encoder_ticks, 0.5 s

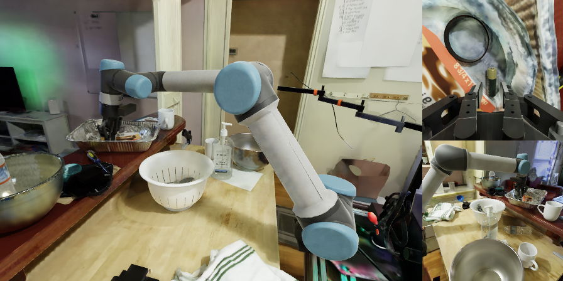R joints -194 -51 56 -104 -87 160, 810 -55 202, 17 2 -98, -10 99 0, 27. Camera 247 613 529, 20 -91 -37, -97 -23 4
-164,1470,2682,862,1063,3869,27

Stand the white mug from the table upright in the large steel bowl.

-164,1468,2646,902,1063,3869,36
